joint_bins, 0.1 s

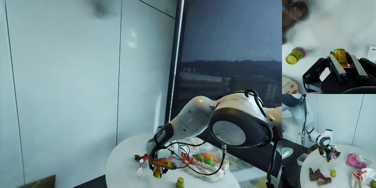R joints 44 41 -26 -112 30 148 30, 588 183 63, 4 -1 -100, 54 84 2, 42. Camera -5 544 702, 94 -32 -15, -31 -95 8

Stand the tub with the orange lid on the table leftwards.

140 132 123 126 125 137 139 5
